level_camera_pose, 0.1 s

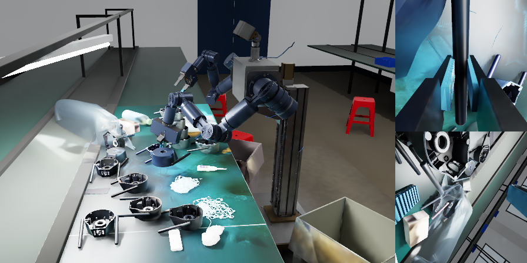R -121 539 2258, -57 62 -54, -23 -75 -62, 92. L -191 754 1774, -24 96 15, -83 -28 47, 12. Camera 884, 0 34 94, 100 0 0
R470635815443562446477425438092 L452688693476596515417472547012

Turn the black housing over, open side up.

L455688695479595521423470557000
